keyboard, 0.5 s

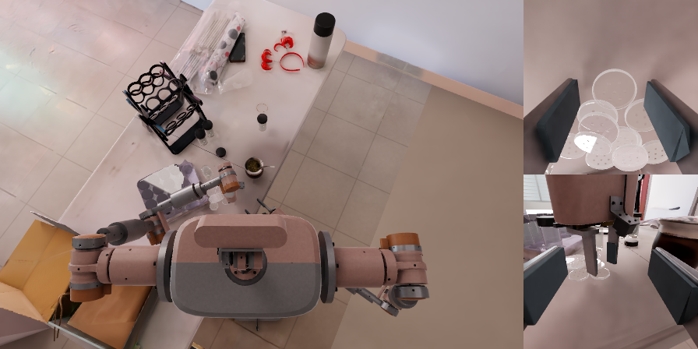R -45 1267 304, -69 4 73, 73 -1 69, 60. L -138 1326 388, 0 100 0, 7 0 -100, 47. Camera 1355, -1 94 33, 100 1 0

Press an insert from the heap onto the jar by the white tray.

R> x1 L> f13 s1 x22
